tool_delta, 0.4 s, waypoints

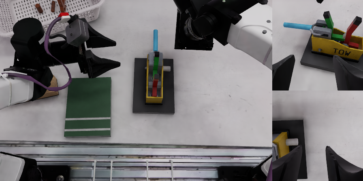R 139 548 344, 6 85 52, 100 -3 -7, 36. L -63 538 312, 97 7 21, 21 0 -98, 60. Camera 690, -1 93 36, 100 1 0

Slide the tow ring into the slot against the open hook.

R479556474505505500499 L500500500499500501499
